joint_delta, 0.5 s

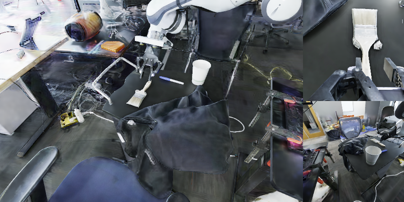R joints -8 73 -5 -49 45 108 56, 758 3 59, -1 62 -79, 100 5 2, 42. Camera 425 591 547, 33 -64 -69, -90 -44 -2

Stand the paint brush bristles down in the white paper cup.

R502502502487504520492499
